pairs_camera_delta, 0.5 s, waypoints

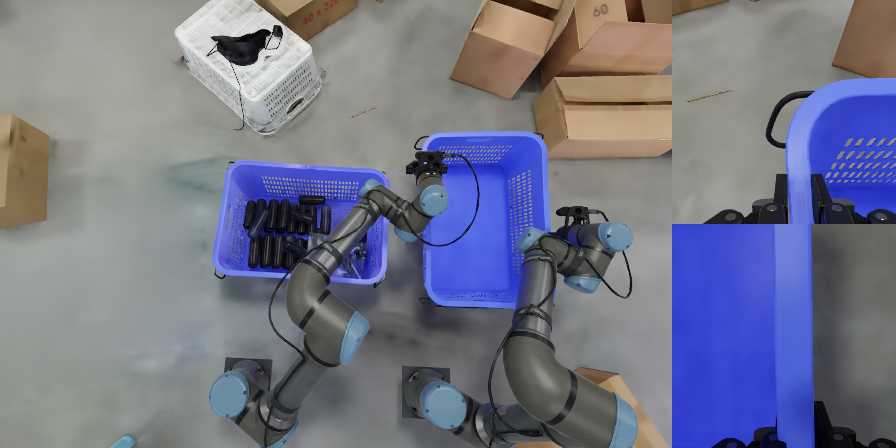R 695 46 1245, -3 3 100, 100 2 3, 18. L 304 -218 1271, 12 -53 84, 99 0 -14, 18. Camera 1549, -1 -27 -96

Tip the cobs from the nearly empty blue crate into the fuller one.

R: position x=+2 y=+15 z=+46 rotation rx=-6.6 ry=-3.8 rz=+0.8 grip=-18 | L: position x=+8 y=+15 z=+56 rotation rx=-7.0 ry=-3.2 rz=+1.2 grip=-18
